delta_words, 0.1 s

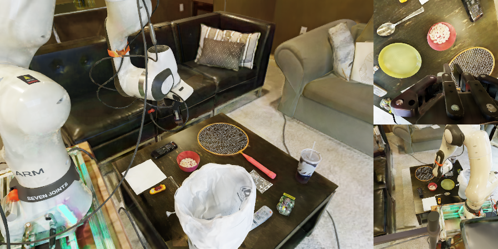R -39 577 805, 16 97 19, -11 -17 98, 9. Camera 899, -1 59 81, 100 2 0

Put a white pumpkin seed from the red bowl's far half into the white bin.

R right 13 down 43 away 15 tipnear 1 cw 4 tipright 2 open 1
